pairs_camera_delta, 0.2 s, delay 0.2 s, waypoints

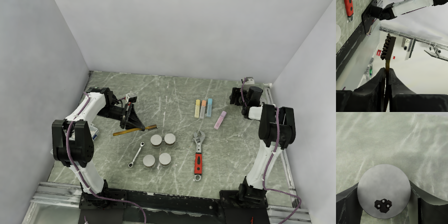R 398 -91 1089, -5 -53 85, 100 -4 4, 56. L -107 60 767, 96 26 12, 26 -62 -74, 6. Camera 901, 0 -53 -85

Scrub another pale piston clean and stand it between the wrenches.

R: position x=-29 y=+2 z=-43 rotation rx=+0.1 ry=-5.4 rz=-8.5 grip=-41 | L: position x=+0 y=+1 z=+0 rotation rx=-0.5 ry=-0.4 rz=-0.1 grip=-6
